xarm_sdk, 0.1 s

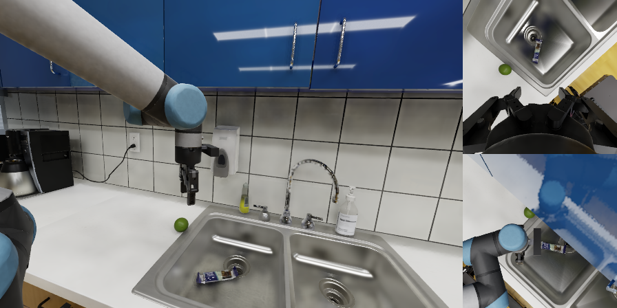R 387 -74 234, 0 1 -100, -74 -67 -1, 85. Camera -64 -323 455, 95 25 -16, 26 -96 6
arm.set_servo_cartesian([387.0, -74.4, 233.9, -179.5, 0.3, -48.0])
arm.set_gripper_position(850)

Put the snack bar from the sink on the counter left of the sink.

arm.set_servo_cartesian([436.5, -117.1, 144.0, -179.8, 0.4, -51.5])
